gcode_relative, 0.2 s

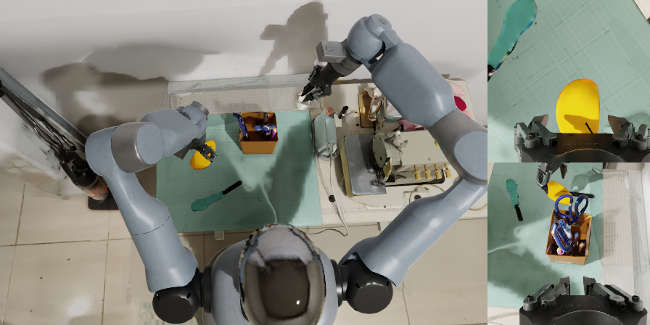R 530 -148 299, -2 37 -93, 100 7 0, 18. L 447 197 52, 0 1 -100, 59 81 1, 84. Camera 37 49 1267, 29 0 -96, -5 -100 -1

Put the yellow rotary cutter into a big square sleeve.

T1 G91 G1 X0.0 Y0.0 Z0.0 A0.0 B0.0 C0.0 S19.0
T2 G91 G1 X-4.3 Y1.9 Z-10.4 A0.0 B0.0 C0.0 S85.1
